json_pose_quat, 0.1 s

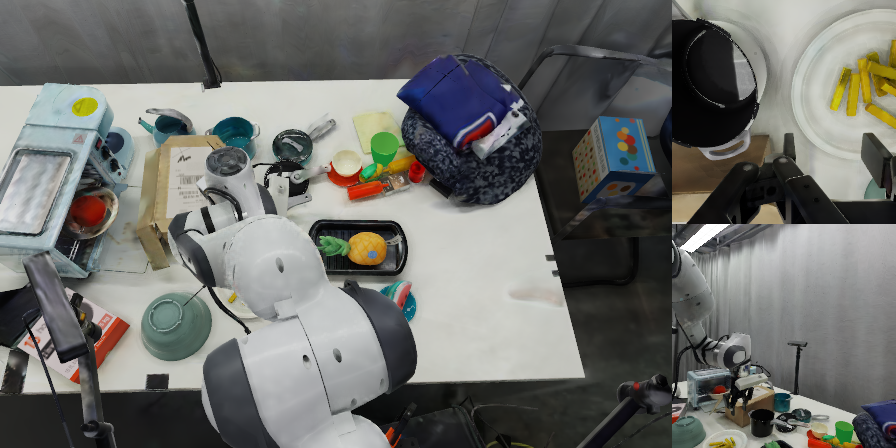R 575 241 131, 4 8 -100, -100 1 -4, 53. Camera 105 34 1136, 45 0 -89, 0 -100 0
{"arm": {"position": [0.575, 0.241, 0.131], "rotation": [0.043, -0.702, 0.710, 0.013], "gripper": 0.053}}

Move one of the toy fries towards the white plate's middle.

{"arm": {"position": [0.568, 0.244, 0.133], "rotation": [0.032, -0.694, 0.720, 0.008], "gripper": 0.054}}
